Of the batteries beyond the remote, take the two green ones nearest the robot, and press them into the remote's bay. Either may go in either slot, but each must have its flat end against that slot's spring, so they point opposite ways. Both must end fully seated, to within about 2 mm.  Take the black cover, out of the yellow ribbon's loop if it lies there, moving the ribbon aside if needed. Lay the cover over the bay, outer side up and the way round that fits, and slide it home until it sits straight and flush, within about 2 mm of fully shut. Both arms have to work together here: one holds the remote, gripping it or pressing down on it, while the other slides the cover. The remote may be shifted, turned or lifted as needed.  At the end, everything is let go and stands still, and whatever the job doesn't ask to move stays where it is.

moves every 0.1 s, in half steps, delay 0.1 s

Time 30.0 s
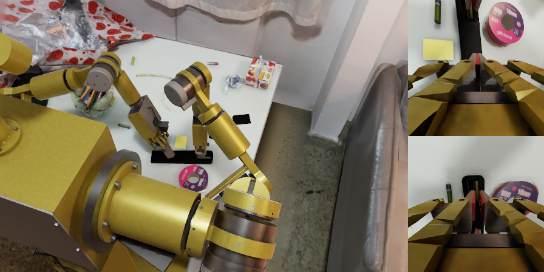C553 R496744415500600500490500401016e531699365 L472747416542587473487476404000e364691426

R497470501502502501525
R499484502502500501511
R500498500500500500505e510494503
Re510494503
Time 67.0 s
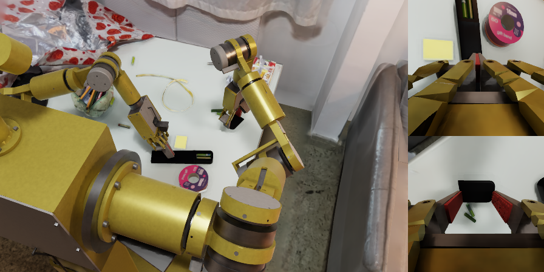C553 R522743448496599510438505422053e547682372 L472747416542587473487476404000e364691426

R474504471494444498500e493504502
R474502471494444498500e491504501
R476502471496444499500e491504501
R476502471496442499500e494504500
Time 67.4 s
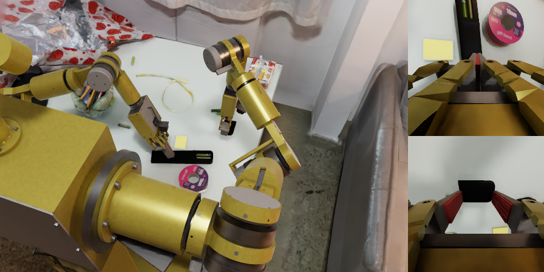C553 R517744441495600503478502403053e546683372 L472747416542587473487476404000e364691426

R476502469494442498500e493502502
R478502470496442501500e491504501
R478500470495442503500e491504501
R479500468495442503500e491502503
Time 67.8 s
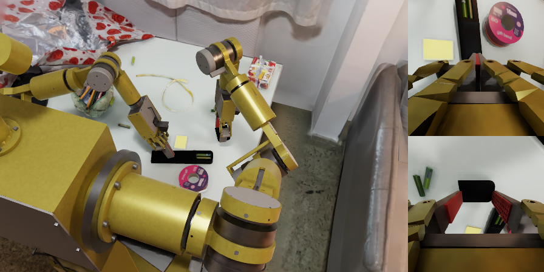C553 R512744434495600497524498403053e544684373 L472747416542587473487476404000e364691426

R480500470495444503500e491502501
R482500471495444503500e491502503
R482500471495446503500e491502501
R484500472495448503500e493502502
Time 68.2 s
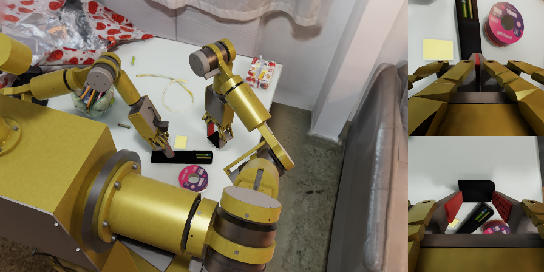C553 R508744428496599491563496423053e542684373 L472747416542587473487476404000e364691426

R485498474496450505500e493502502
R487498475496452505500e494504500
R486498477494454504500e493502502
R488498479494458504500e493500502
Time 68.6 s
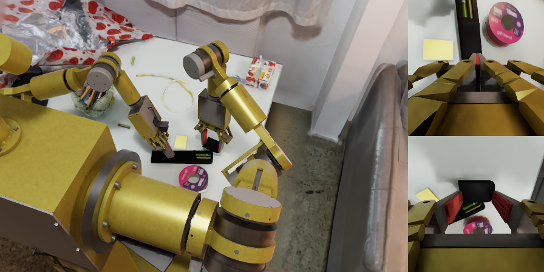C553 R505744422497599486588496453053e541685373 L472747416542587473487476404000e364691426

R490498480496462505500e496502501
R492498480496466505500e496504499
R492498485497468503500e496502501
R494498487497472503500e496502501
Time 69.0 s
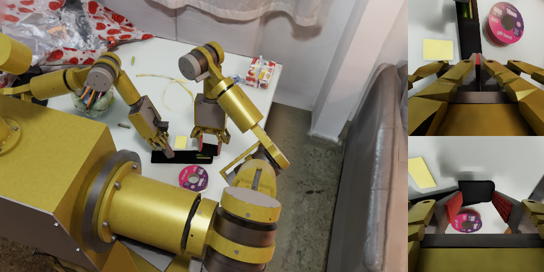C553 R503744417499598482598498480053e540685374 L472747416542587473487476404000e364691426

R495498488499478504500e498502499
R497500491499484504500e499502497
R498500493497488501500e497500501
R497498497499492502500e497500501
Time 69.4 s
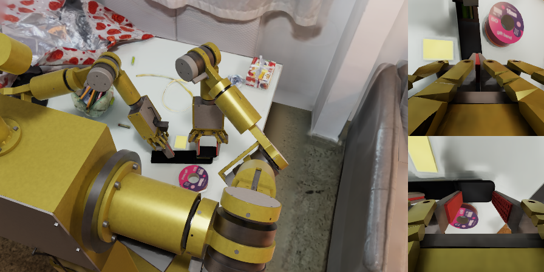C553 R502743415499598480600500496053e539686374 L472747416542587473487476404000e364691426

Re500500500
hold
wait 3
R501504498
R501508498
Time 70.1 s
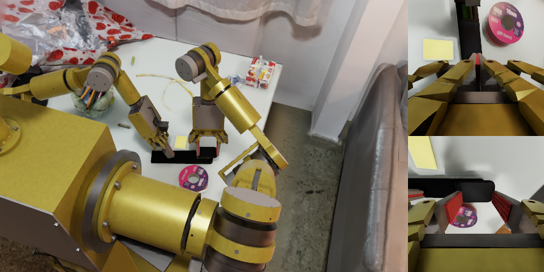C553 R501743415499598480600501498053e539686374 L472747416542587473487476404000e364691426

R500508500
R500506500
R501504498
R501506498
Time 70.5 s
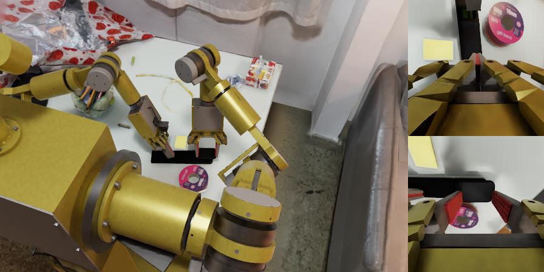C553 R501744414498598480600501499053e539686373 L472747416542587473487476404000e364691426

R500506500
hold
R501504498e490506499
R500504500e488508498
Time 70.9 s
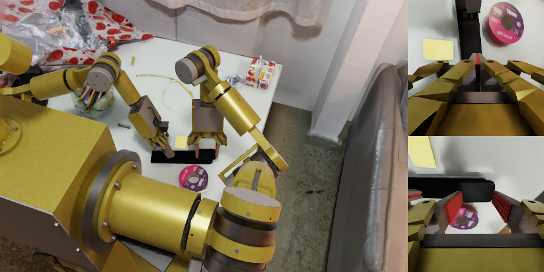C553 R501745414499598480600501499053e539687373 L472747416542587473487476404000e364691426

R498504499
R500504500
R500506500
R500504500
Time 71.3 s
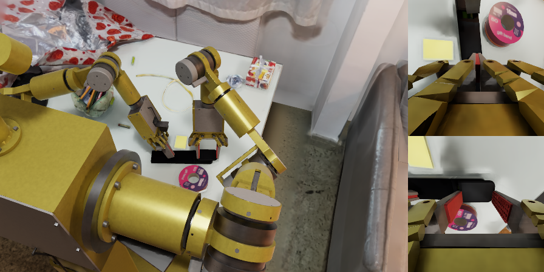C553 R501746414499598480600501499053e538688372 L472747416542587473487476404000e364691426

R501504498
R500504500
R500504500
hold
